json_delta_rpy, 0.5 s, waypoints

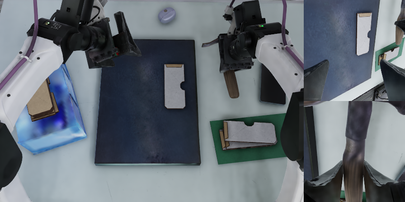R 453 -213 67, 36 11 -92, 12 -99 -8, 31. L 421 85 177, 42 -51 -75, 3 -82 57, 84. Camera -4 2 880, 39 1 -92, 2 -100 0

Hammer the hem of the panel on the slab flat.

{"right": {"position": {"x": -5.9, "y": -9.4, "z": -34.9}, "rotation": {"roll": -4.5, "pitch": 3.2, "yaw": 1.2}, "grip": 0.21}, "left": {"rotation": {"roll": -0.1, "pitch": 0.0, "yaw": -0.1}}}
